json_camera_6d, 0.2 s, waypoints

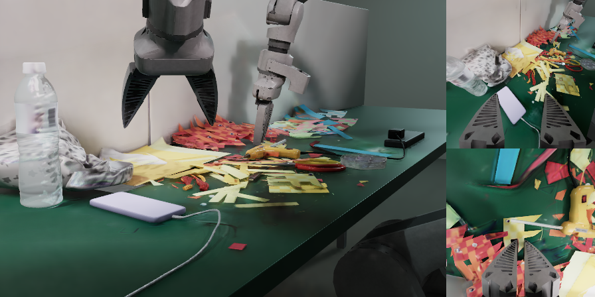R 97 -24 1357, -19 95 25, -35 18 -92, 16. L -82 -46 766, -12 64 76, 98 -3 19, 119. Camera 239, 0 -98 -18
{"right": {"position": [0.097, -0.024, 1.357], "rotation": [0.918, 0.262, -0.297, -0.348, 0.177, -0.921], "gripper": 0.016}, "left": {"position": [-0.082, -0.046, 0.766], "rotation": [-0.145, -0.769, 0.622, 0.981, -0.033, 0.189], "gripper": 0.119}}

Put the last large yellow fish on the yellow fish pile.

{"right": {"position": [0.097, -0.024, 1.357], "rotation": [0.918, 0.260, -0.299, -0.348, 0.169, -0.922], "gripper": 0.000}, "left": {"position": [-0.082, -0.046, 0.766], "rotation": [-0.146, -0.768, 0.623, 0.982, -0.034, 0.188], "gripper": 0.119}}
